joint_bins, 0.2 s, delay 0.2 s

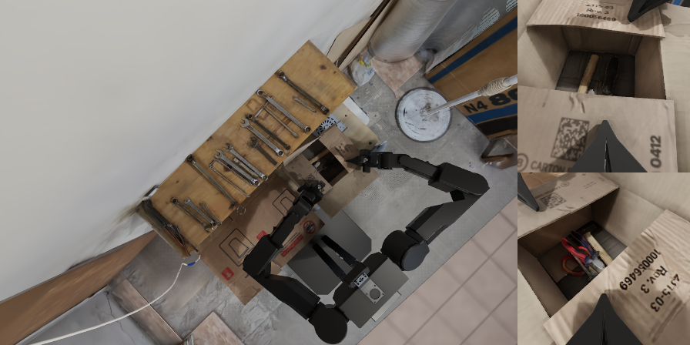R joints -121 94 134 -112 -77 22 26, 359 -348 183, 58 52 -63, 68 -73 1, 0. L joints 69 -11 -79 95 71 -5 -47, 392 -173 180, 7 -78 -63, -100 -8 -1, 0. Camera 582 17 1472, 2 -3 -100, -70 -71 0

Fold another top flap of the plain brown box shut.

123 126 123 138 120 140 137 0 129 112 133 149 135 132 122 0
